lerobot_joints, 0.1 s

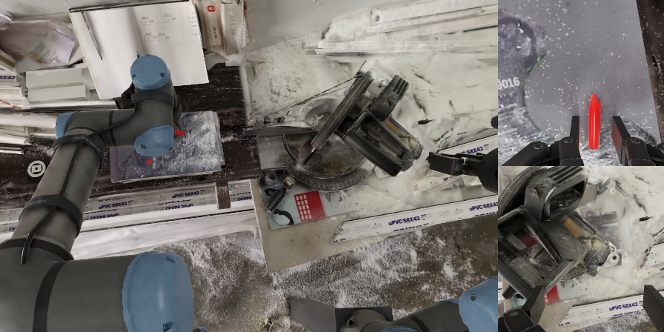R joints -73 -55 -112 -76 83 16, 379 -368 423, 47 0 -88, -2 -100 -1, 88. L joints -86 -110 -104 -55 90 -75, 579 209 96, 2 -1 -100, 98 -21 2, 31. Camera 182 68 1030, 29 -7 -95, -3 -100 7
{"right_j1.pos": -72.9, "right_j2.pos": -55.0, "right_j3.pos": -112.1, "right_j4.pos": -75.9, "right_j5.pos": 82.6, "right_j6.pos": 15.7, "right_grip.pos": 100, "left_j1.pos": -86.2, "left_j2.pos": -109.6, "left_j3.pos": -104.5, "left_j4.pos": -55.1, "left_j5.pos": 89.5, "left_j6.pos": -74.9, "left_grip.pos": 36}

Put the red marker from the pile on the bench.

{"right_j1.pos": -72.9, "right_j2.pos": -55.0, "right_j3.pos": -112.1, "right_j4.pos": -75.9, "right_j5.pos": 82.6, "right_j6.pos": 15.7, "right_grip.pos": 100, "left_j1.pos": -86.2, "left_j2.pos": -110.4, "left_j3.pos": -104.9, "left_j4.pos": -54.2, "left_j5.pos": 89.6, "left_j6.pos": -74.9, "left_grip.pos": 34}
